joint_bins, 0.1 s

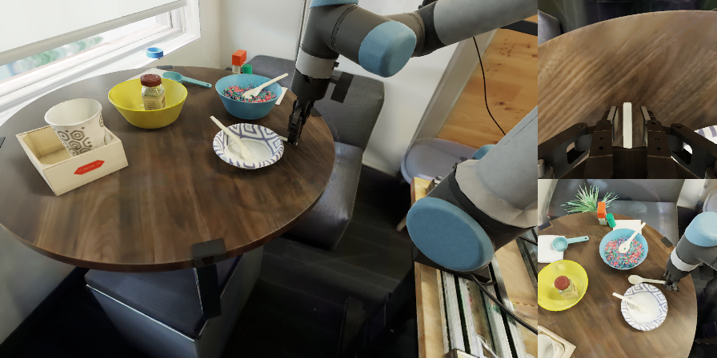R joints -212 -99 135 -131 -87 -212, 390 -74 29, 9 0 -100, 0 100 0, 25. Camera 279 500 393, 20 -72 -66, -93 -35 10

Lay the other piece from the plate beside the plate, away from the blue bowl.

134 130 114 145 125 142 74
